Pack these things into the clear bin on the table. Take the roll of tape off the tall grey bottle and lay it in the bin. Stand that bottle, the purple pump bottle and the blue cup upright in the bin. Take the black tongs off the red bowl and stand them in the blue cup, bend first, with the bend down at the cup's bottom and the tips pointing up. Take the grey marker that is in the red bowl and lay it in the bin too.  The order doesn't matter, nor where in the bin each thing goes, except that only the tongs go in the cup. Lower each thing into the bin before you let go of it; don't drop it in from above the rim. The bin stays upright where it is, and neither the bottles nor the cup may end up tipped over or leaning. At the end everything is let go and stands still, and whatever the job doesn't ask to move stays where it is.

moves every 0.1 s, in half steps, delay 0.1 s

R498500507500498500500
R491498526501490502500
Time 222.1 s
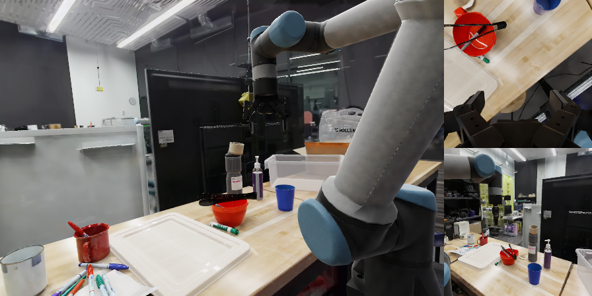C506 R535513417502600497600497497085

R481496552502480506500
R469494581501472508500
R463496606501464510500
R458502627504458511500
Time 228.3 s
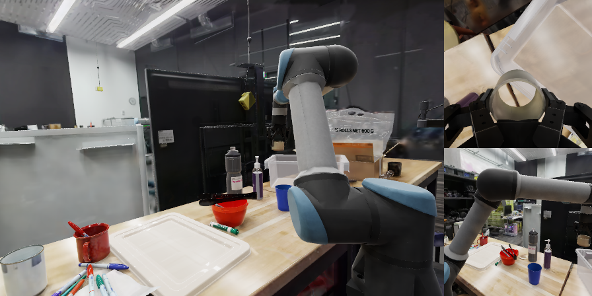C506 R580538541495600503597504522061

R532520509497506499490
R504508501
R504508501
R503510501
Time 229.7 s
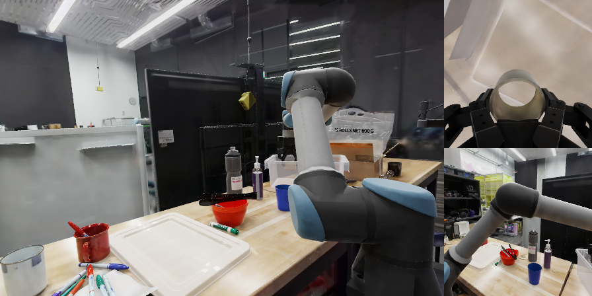C506 R594572549500600500600500504061

R504536499
hold
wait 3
R500512500
R500524500
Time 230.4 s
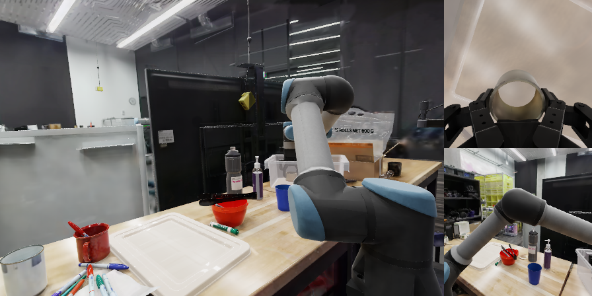C506 R596582549501600499600499499061

R499526498
R499520498
R499516498
R500514500
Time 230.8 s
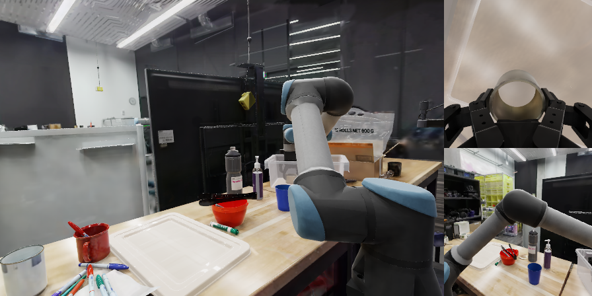C506 R596586549501600499600499499061

R499512498
R499508498500500500524
R500504500500500500524
R500502500500500500524
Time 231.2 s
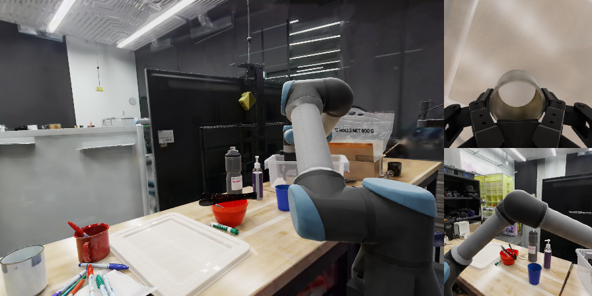C506 R596587549501600499600499499065

R500502500498500501516
R499496498
R500486500
R500462500
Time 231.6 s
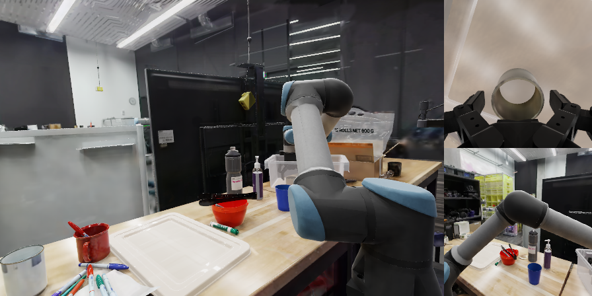C506 R596587549501600498600499499085

R501440502
R501406502508502499500
R499386504516502497500
R499370504528506497500
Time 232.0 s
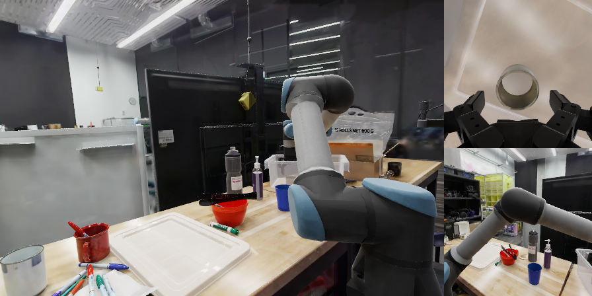C506 R596577549501600500600499499085

R502368506534508495500
R501390504533508498500
R501412502525506498500
R500452500515504500500
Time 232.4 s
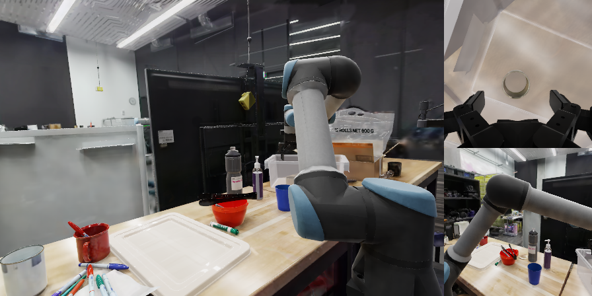C506 R596557550503598518600498494085

R500474500506502498500
R500490500
R500490500
R498492501
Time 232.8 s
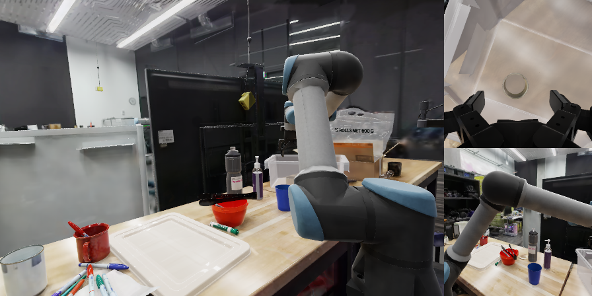C506 R596553550504598522600497493085

R498492501
R498494501
R500496500
R500496500
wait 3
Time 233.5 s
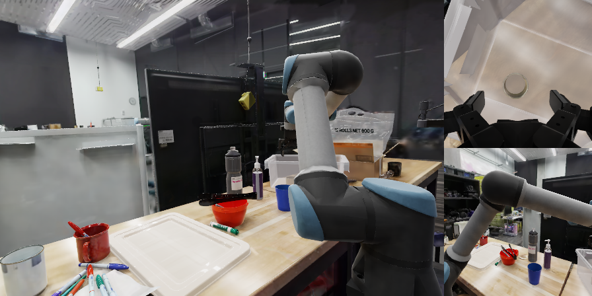C506 R596552550504597522600497493085

hold
R482492495502500499500
R431472480506502494500
R361444454513504488500
R302418420522506483500
R268400383531506484500
